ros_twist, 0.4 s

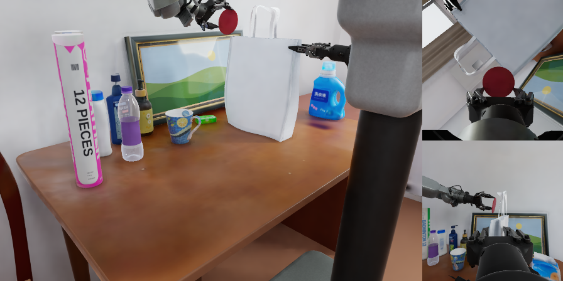R 379 -151 321, 95 30 7, 30 -95 2, 41. L 626 -72 406, 11 -97 -20, 67 22 -71, 83. Camera -287 788 446, 70 -61 -38, -66 -75 0

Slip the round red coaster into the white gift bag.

right_twist: {linear: {x: 0.000, y: 0.000, z: 0.000}, angular: {x: 0.00, y: 0.00, z: 0.00}}
right_gripper: {position: 0.040}
left_twist: {linear: {x: -0.004, y: -0.147, z: 0.011}, angular: {x: -0.41, y: -0.08, z: -0.16}}
left_gripper: {position: 0.042}
